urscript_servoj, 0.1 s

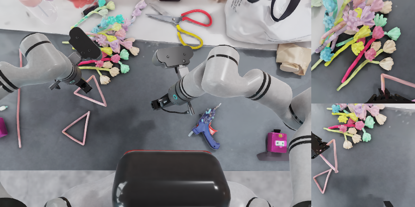R joints 53 101 -118 -99 -109 -89 232, 234 -4 102, -12 36 -93, 29 -88 -37, 0. L joints -45 -77 128 93 112 85 -187, 314 237 58, 3 2 -100, -72 -69 -4, 6. Camera 143 3 854, 13 0 -99, 0 -100 0
servoj([0.9168, 1.7555, -2.0617, -1.7219, -1.8944, -1.5605, 4.0432]) # right
rq_move(255) # right
servoj([-0.7846, -1.3454, 2.2381, 1.6280, 1.9505, 1.4778, -3.2551]) # left
rq_move(231) # left

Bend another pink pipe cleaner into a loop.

servoj([-0.7402, -1.3096, 2.2562, 1.5773, 1.9487, 1.4068, -3.0279]) # left
rq_move(255) # left
